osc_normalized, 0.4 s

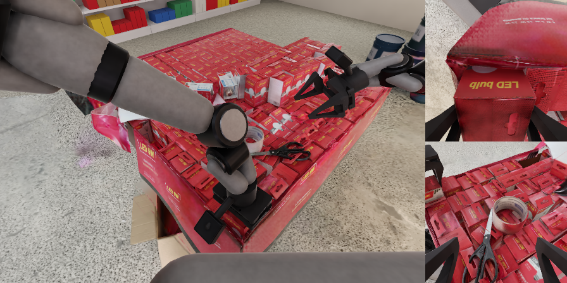R 499 -172 175, -14 86 -50, 99 17 1, 75. L 276 0 44, 0 -10 -100, 70 71 -7, 58. Base. Camera 68 61 500, 69 1 -73, 0 -100 -1

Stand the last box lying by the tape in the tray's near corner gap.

[0.000, 0.000, 0.000, 0.000, 0.000, 0.000, -0.68, 0.005, -0.002, -0.015, 0.001, -0.002, 0.004, -0.24, 0.000, 0.000, 0.000]
